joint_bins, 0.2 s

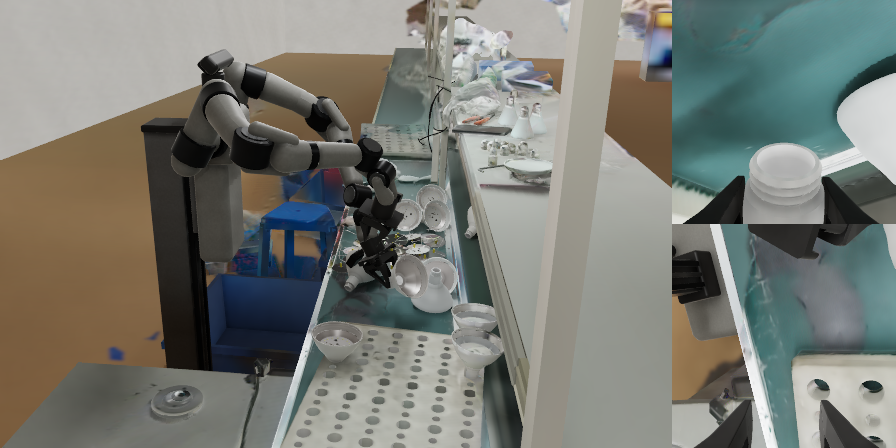R joints -62 52 -59 -104 15 53 -79, 413 -161 255, -26 29 -92, 92 -23 -33, 28. L joints -69 8 -102 -74 -78 -16 -31, 461 -50 92, 47 -16 -87, 55 82 14, 32. Camera 482 -1755 879, -9 93 -34, 100 10 0

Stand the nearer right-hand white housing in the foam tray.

123 115 126 135 123 133 121 83 129 132 127 103 139 156 88 0
